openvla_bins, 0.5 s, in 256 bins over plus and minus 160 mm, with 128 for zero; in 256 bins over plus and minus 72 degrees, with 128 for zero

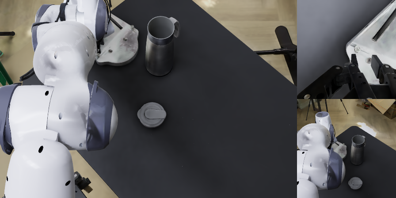R -165 -176 1254, 0 38 92, 25 -89 37, 30. Camera 1169, 0 -39 -92

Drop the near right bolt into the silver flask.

122 139 149 128 128 128 86
